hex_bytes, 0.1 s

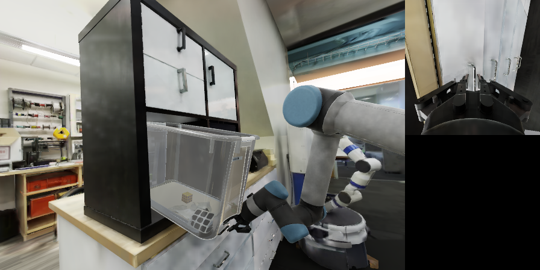R 92 381 753, -62 64 46, 52 77 -38, 22. Camera 281, 0 -4 100, 100 6 0

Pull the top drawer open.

800800809803807801C2A
